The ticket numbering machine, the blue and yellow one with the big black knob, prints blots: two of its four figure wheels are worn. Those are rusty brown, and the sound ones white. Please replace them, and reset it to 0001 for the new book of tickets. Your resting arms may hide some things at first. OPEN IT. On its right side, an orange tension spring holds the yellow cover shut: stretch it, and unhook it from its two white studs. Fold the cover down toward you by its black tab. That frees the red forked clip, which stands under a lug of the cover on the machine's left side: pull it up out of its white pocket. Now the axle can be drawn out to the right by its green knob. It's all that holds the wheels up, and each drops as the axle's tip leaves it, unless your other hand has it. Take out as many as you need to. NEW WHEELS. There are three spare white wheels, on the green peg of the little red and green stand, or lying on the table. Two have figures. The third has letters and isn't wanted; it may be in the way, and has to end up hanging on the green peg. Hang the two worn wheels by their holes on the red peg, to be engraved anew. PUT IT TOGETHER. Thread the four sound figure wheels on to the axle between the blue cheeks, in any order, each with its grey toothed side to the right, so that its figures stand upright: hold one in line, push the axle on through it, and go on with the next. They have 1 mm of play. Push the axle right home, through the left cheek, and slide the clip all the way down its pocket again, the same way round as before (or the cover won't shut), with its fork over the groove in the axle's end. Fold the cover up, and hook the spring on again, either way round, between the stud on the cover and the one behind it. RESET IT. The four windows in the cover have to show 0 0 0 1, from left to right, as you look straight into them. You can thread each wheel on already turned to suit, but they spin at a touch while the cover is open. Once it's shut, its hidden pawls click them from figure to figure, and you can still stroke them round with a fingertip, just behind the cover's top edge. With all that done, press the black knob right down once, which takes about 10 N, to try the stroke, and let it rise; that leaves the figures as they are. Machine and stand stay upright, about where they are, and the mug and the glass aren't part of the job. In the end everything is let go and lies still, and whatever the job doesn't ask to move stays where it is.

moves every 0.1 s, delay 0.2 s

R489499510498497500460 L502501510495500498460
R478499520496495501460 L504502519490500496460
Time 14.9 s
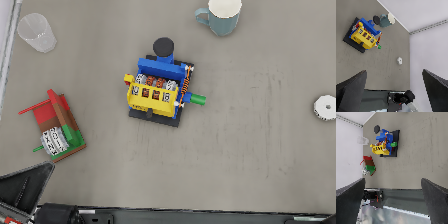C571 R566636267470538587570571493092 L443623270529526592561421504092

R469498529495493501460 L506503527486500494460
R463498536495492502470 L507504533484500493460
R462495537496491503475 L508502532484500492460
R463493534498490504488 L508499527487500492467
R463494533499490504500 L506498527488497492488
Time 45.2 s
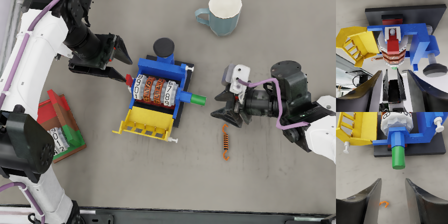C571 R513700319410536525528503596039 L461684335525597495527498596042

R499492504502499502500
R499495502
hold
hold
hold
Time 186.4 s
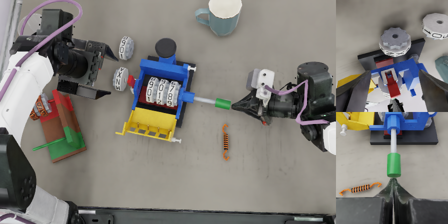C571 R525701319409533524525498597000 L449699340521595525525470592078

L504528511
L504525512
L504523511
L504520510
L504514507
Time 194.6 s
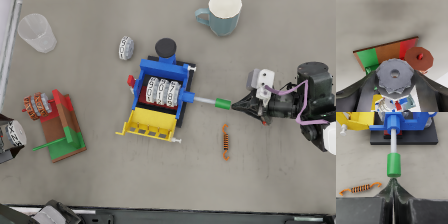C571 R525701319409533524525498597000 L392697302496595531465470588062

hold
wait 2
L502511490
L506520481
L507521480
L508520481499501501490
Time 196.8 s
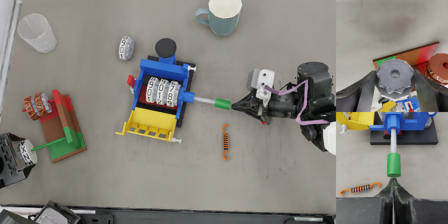C571 R525701319409533524525498597000 L397707292495594532467468589062

L508502504
L507502503
L505501502
L501501501498498500490
L500502500498498500490
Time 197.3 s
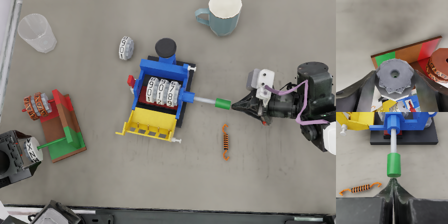C571 R525701319409533524525498597000 L400707294496594533467467589062

hold
hold
hold
hold
hold
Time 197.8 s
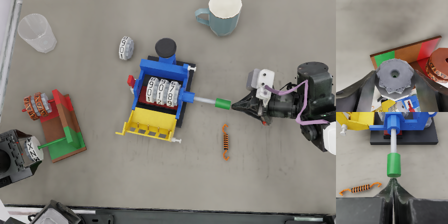C571 R525701319409533524525498597000 L400707294495594532466468588062

hold
hold
hold
hold
hold
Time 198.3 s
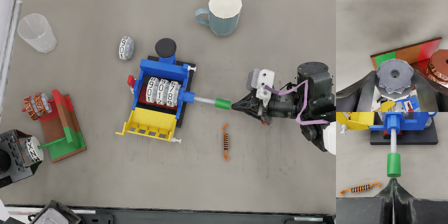C571 R525701319409533524525498597000 L400707294495595532465469588062

hold
L507500503
L514501506
L520502508
L522503507
L520502507500497500490
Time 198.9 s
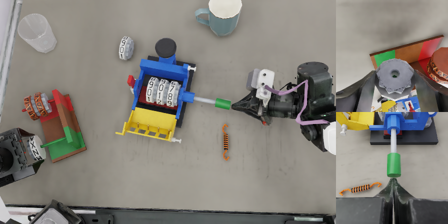C571 R525701319409533524525498597000 L404707296496595532468469589062

L518502507500496500490
L511502504499496500490
L504501501499495501490
L499500499499495501490
L498500498500497501490
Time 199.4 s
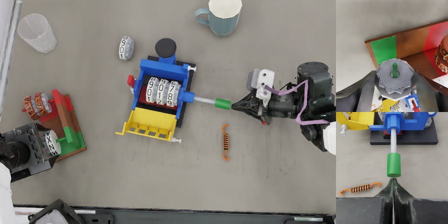C571 R525701319409533524525498597000 L411708298497595532468469590062

L498500498500498501518
L498500498500498501518
L498500498500498501515
L498500499
hold
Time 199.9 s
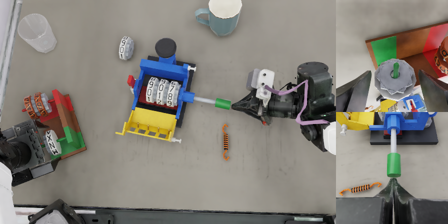C571 R525701319409533524525498597000 L411708298495595531466469589079

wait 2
L501487496
L503474492
L505458490
L504445491
L507439499
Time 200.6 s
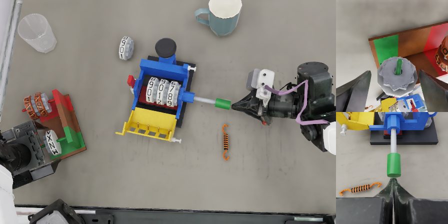C571 R525701319409533524525498597000 L411704297494595532465468588079

L512439503497502498500
L519457515496506496500
L525476525495510494500
L527494530495511493500
L526499534496511494500
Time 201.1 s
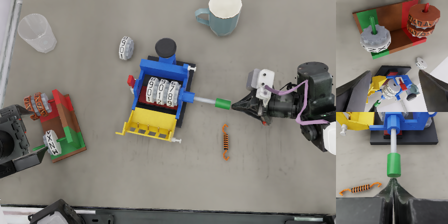C571 R525701319409533524525498597000 L414683302494593536471464589079

L524494540500511496500
L523488544504511497500
L522488549505511497500
L523490549504512496500
L524490549504512495500
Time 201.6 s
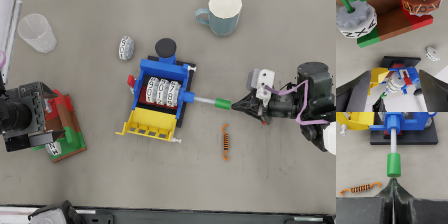C571 R525701319409533524525498597000 L424686314505596528483473595079

L526490549504513495500
L527490548504513494500
L528490547504514494500
L529491547504515494500
L530491546504516494500
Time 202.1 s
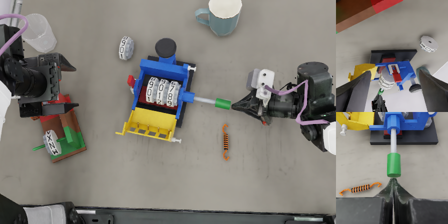C571 R525701319409533524525498597000 L432686330513596526495474596079

L530491545504516495500
L531492544503517494500
L531492542502517494500
L531494539501517494500
L531500535500517494500
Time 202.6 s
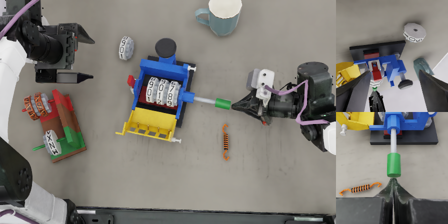C571 R525701319409533524525498597000 L441685348521594527508471595079

L531504531499517494500
L529507526499516495500
L522512515499512496500
L516515504499508496500
L511514499499506497500
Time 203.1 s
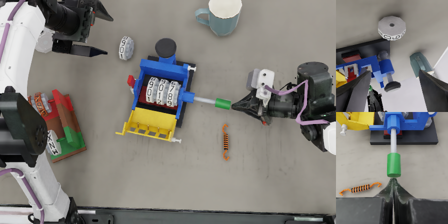C571 R525701319409533524525498597000 L449689362529593523521470593079

L509515499500505497500
L509514500501504497500
L509514501501504497500
L509512501501504497500
L509508503502504497500
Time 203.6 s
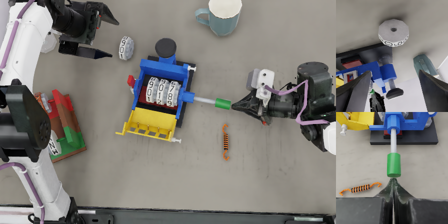C571 R525701319409533524525498597000 L450695362529593521523472593079

L509509502501504498500
L508510501501504498500
L508507500500504498500
L509507499500504498500
L509504499500504498500
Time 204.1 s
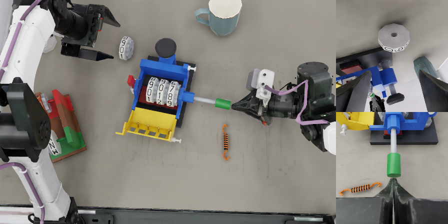C571 R525701319409533524525498597000 L450697362530593522523470593079

L508504499500504498500
L509503498499504498500
L509503498499504498500
L508503498499504498500
L506503499499503498500
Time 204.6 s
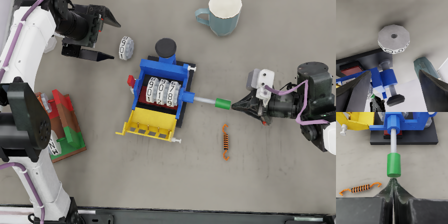C571 R525701319409533524525498597000 L451697363530593522524470592079

L502501500
L500498500
L499497501
L499496501
L499497501
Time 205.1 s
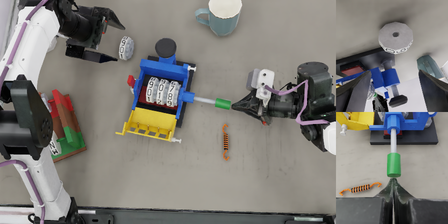C571 R525701319409533524525498597000 L452699362533592520526471592079

L499497501
L499497501
L499497501
L499497501
L499498501
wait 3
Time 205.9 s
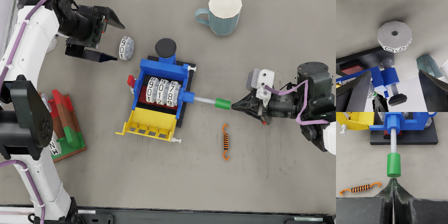C571 R525701319409533524525498597000 L452698362533592521526470592079

hold
L501514504
L503526508
L504528509
L504535509
L505535506
L505533506
L505530505
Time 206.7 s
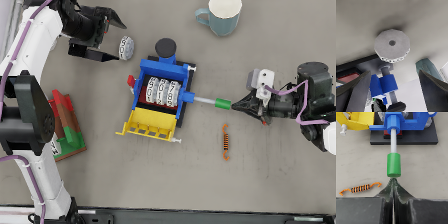C571 R525701319409533524525498597000 L453704365533592521526470592079

L505526504
L505520501
L504519500
L504519499
L504521499
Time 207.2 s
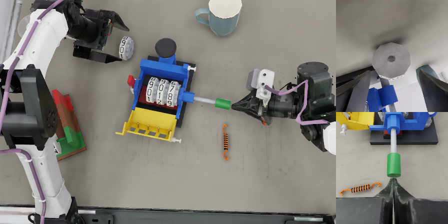C571 R525701319409533524525498597000 L453709367533592522526469591079

L505523499
L505523499
L505520498
L504516497
L504514496
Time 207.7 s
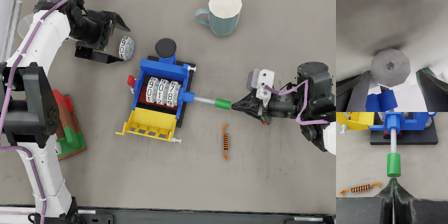C571 R525701319409533524525498597000 L453713369533592522526469591079

L504513496
L503513496
L503511496
L501507498
L500504499
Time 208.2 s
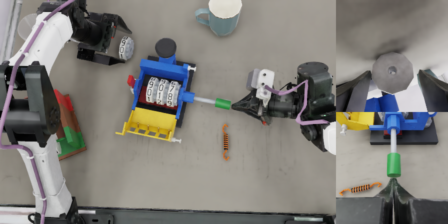C571 R525701319409533524525498597000 L454715368533592521526470592079

hold
hold
hold
hold
hold
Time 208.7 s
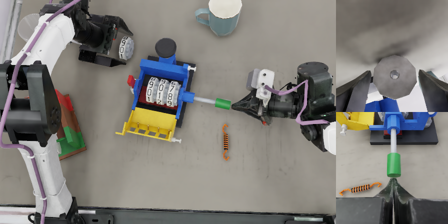C571 R525701319409533524525498597000 L454717368532592521526470592079

L500499500500501500491
L500499500500501500491
L500499500500501500482
L500499500500500500482
L500499500500500500482
L500499500500500500482
L500499500500500500491
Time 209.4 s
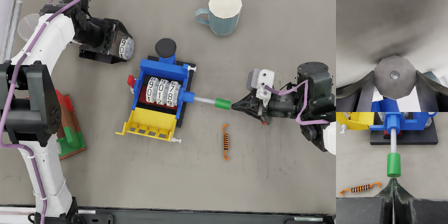C571 R525701319409533524525498597000 L454717368532592521526470592062

L500499500500500500491
L500484499500500500491
L500468499
L501447498
L501427500
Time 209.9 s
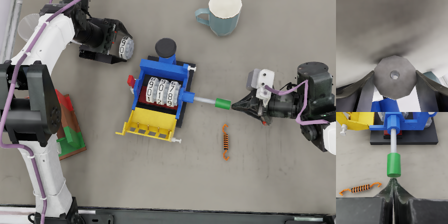C571 R525701319409533524525498597000 L454716367532593519526472593062

L502416498503500500490
L502411493
L504410486
L505411480
L509436466
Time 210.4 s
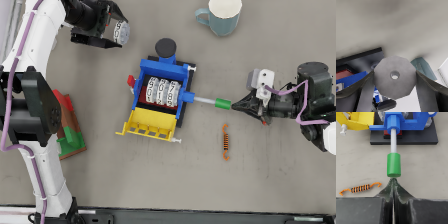C571 R525701319409533524525498597000 L455692370532592522526469592062

L513462453497499499490
L515485446494499498490
L517483449
L517476460506498498490
L517477464508497497490
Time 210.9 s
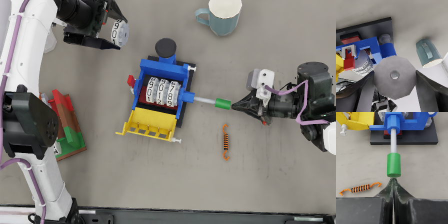C571 R525701319409533524525498597000 L459681354532594514527477593062

L517481466509497497490
L516485471508497497490
L514488476508497498490
L512489482507497498490
L507490490507497498490
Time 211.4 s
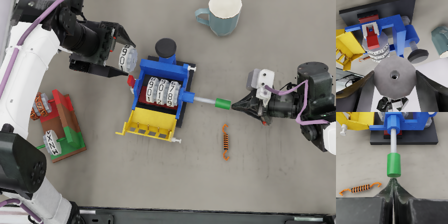C571 R525701319409533524525498597000 L465678338534593516527475593062

L504494496506497498490
L502498500506497498490
L502501501505497498490
L502500501506498499490
L502497502506499498490
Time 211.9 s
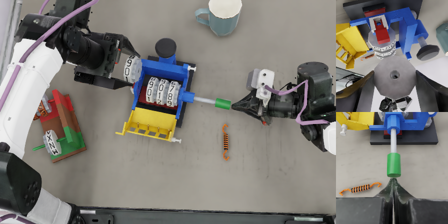C571 R525701319409533524525498597000 L466681334534593517525474593062

L502495501507499498490
L502496501506499498490
L502495500506499498490
L502492502506499498490
L502489502506499498490
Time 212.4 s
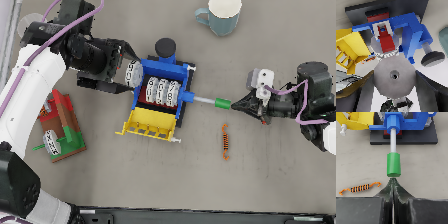C571 R525701319409533524525498597000 L466685333533593517525474593062

L502488502506499498490
L502488501506499499490
L502488501505499499490
L502489501505499499490
L501493502503499499490
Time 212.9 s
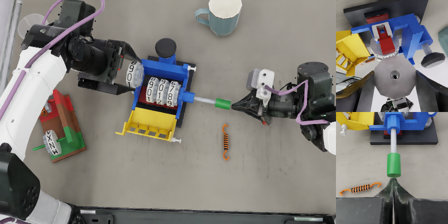C571 R525701319409533524525498597000 L467684333534592520524471593062

L500498502
L500502501
L499503500
L499503500
L499503500
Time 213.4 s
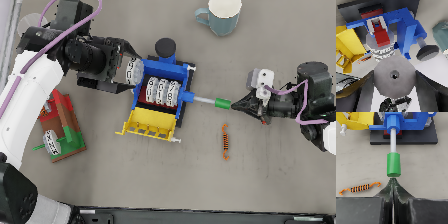C571 R525701319409533524525498597000 L467682333535591523523468592062

L499502500
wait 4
L500510500499499502490
L501516500
L501518500500499503490
L503517502
L504513503502499502490
L504511504
L503509504501498502490
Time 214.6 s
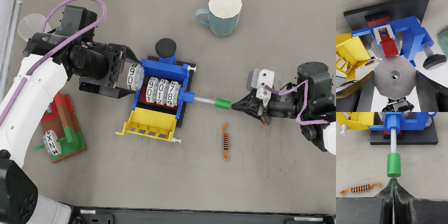C571 R525701319409533524525498597000 L467688333532592522523470593062

L503508503
L503509503
L503511502
L503508502
L504505502
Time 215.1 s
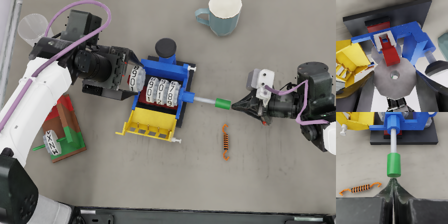C571 R525701319409533524525498597000 L467691333531592523522470593062

L504503502
L503503501
L503503501
L502503501
L502503500
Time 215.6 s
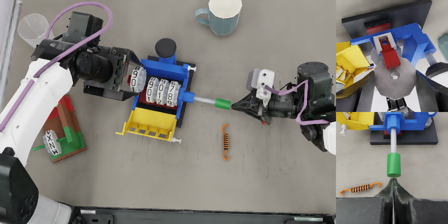C571 R525701319409533524525498597000 L467692333531592524522469592062

L501502500
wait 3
L501498500
L502496500
L502499500
L501502500
L500503501
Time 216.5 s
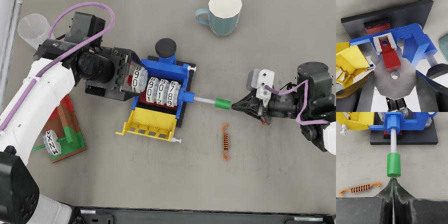C571 R525701319409533524525498597000 L468692333530592523522470593062

L500503501
L500502501
hold
hold
hold
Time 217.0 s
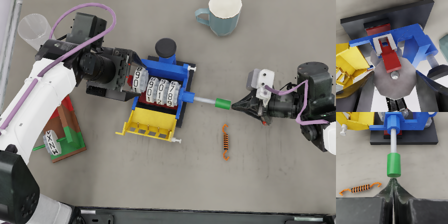C571 R525701319409533524525498597000 L469693333530592523522470593062

L502499499
L505498498
L505498498
L504498498
L501497499
L501497499
L501502499
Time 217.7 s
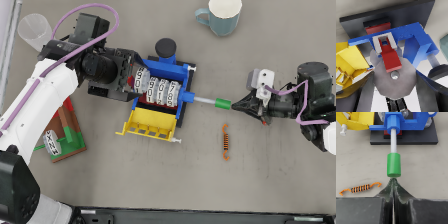C571 R525701319409533524525498597000 L469693333530593523522470593062

L501507499
L501513499
L501516500
L501517502
L501516503
L501514503
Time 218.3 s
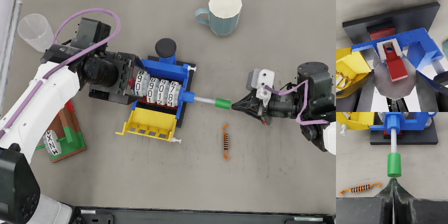C571 R525701319409533524525498597000 L469698332529593523522470593062

L501508503
L501506503
L501506502
L500509501
L500510501
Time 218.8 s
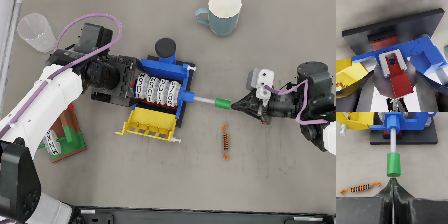C571 R525701319409533524525498597000 L469702333529593523522470593062

L500509502
L500504502
L500501502
hold
hold
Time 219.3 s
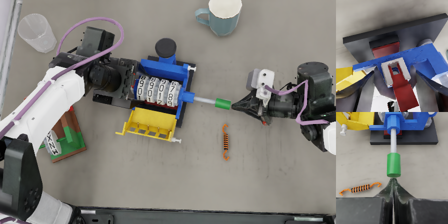C571 R525701319409533524525498597000 L469705333529593523522470593062

R496500501
R493499502
R493499502
R491499504
R490499505 L502500499
R489499505 L502499499
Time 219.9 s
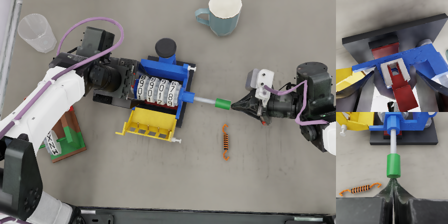C571 R524701319409533525525498597000 L469705333529593523522470593062

R488499506
R486497507
R486496507
R489495507
R491494507
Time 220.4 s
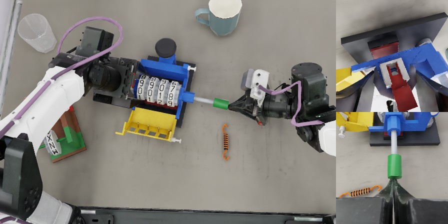C571 R522703320409535525526499597000 L469705333530592523522469593062

R492494507
R493494506
R493494506
R492494506
R493494506
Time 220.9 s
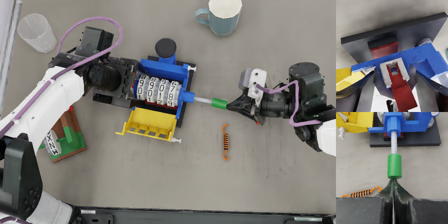C571 R521703320410535525526500597000 L469705333530592523522469593062

R496495505
R499497503
R501498502
hold
hold
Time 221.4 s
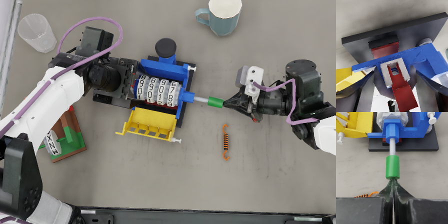C571 R519701321409533525525498597000 L469705333530592523522470593062

hold
R503500499 L500500501501500501517
R504500498 L500500501501500501517
R504500498 L499487496501500501515
R503500497 L498473492
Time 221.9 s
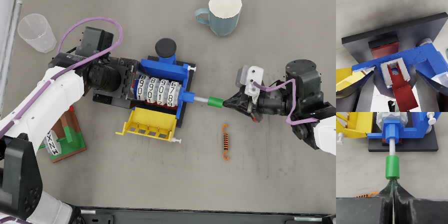C571 R519701321409533525525498597000 L469705333530592523522470593077

R503500497 L497459490
R503500497 L498446492
R503500497 L499447496504500500500
R503500497 L496455497498500500500
R503500497 L493466496492501501500
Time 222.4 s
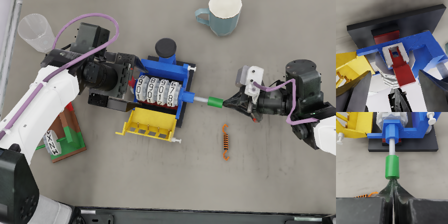C571 R519701321409533525525498597000 L469694332530592524522468592078

R503500497 L491472498490501501500
R502500496 L489483499486502502500
R501501496 L485494497482501502500
R500503495 L486496497482502502500
R500504496 L487496495484502502500
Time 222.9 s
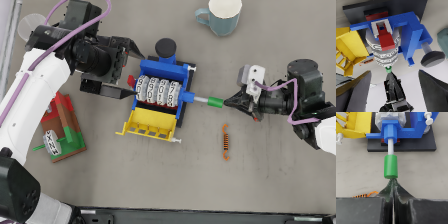C571 R520700322409533526526497597000 L467684334530594516523477595078

R501504496 L489497493486503501500
R501504497 L490497494487502501500
R500504497 L489499495487502501500
R500503498 L490500496488502501500
R500502499 L492499495492502500500
